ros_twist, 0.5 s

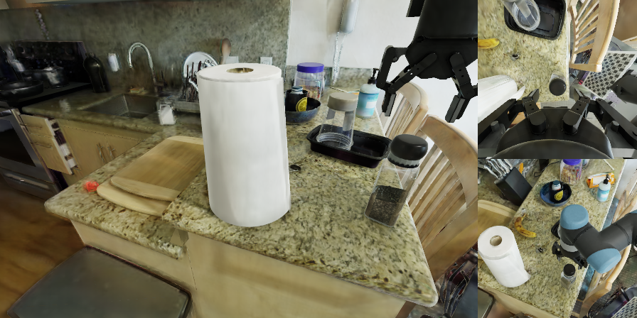R 340 204 219, -1 -1 -100, -76 -65 2, 75. Camera 136 606 355, 78 -34 -52, -41 -91 -3

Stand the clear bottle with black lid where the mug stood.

twist: {linear: {x: 0.000, y: -0.001, z: 0.001}, angular: {x: 0.00, y: 0.00, z: 0.00}}
gripper: {position: 0.075}
